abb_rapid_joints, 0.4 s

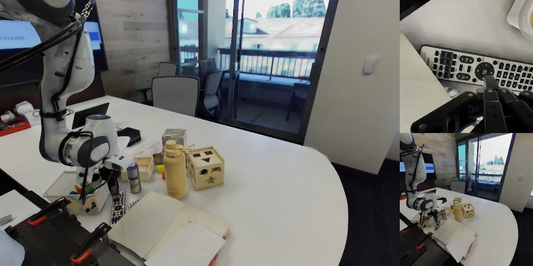R joints 4 37 2 -151 -7 187 44, 370 62 75, -1 4 -100, 53 85 3, 0. Camera 4 -539 653, 77 46 -43, 51 -86 -1
MoveAbsJ [4.1,36.8,1.7,-150.6,-7.5,187.4,43.6], vmax, fine, tool0;
g_MoveTo 0.0;

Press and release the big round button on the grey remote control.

MoveAbsJ [5.5,38.7,0.7,-149.5,-7.0,188.4,44.1], vmax, fine, tool0;
